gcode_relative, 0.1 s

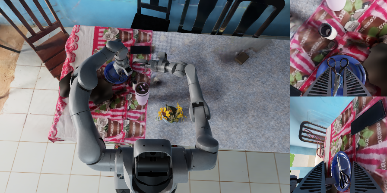R 679 61 127, 40 79 -47, 2 -52 -86, 75. L 609 170 97, 7 4 -100, -59 81 -1, 34. Camera -34 36 1328, 35 -2 -94, -1 -100 1

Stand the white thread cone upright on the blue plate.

T1 G91 G1 X0.0 Y0.0 Z0.0 A0.0 B0.0 C0.0 S76.4
T2 G91 G1 X-5.4 Y-0.5 Z5.2 A-2.6 B1.6 C2.8 S40.3
